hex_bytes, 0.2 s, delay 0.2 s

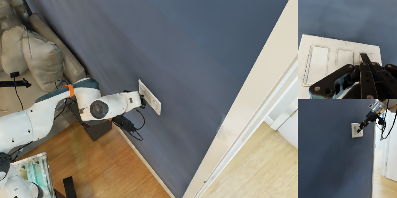R -34 1125 659, 43 70 56, -80 1 60, 0. Camera 1515, 0 87 50, 100 0 0

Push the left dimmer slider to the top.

7E07F6819800800800FF2
